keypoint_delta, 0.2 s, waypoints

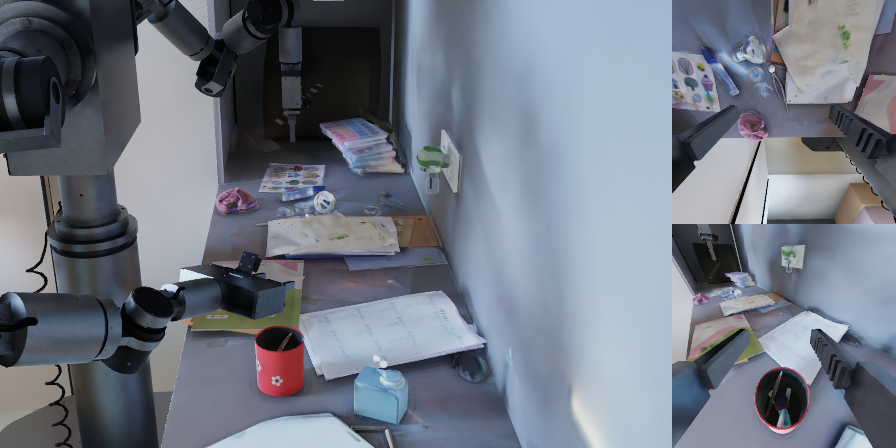R -101 613 1166, 50 30 81, 85 -1 -52, 50. L -105 575 1870, 0 100 0, 5 0 -100, 78. Camera 818, 0 40 92, 100 0 0

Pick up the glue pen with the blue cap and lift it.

R500500500504500498496500502 L503508506502500502497501493
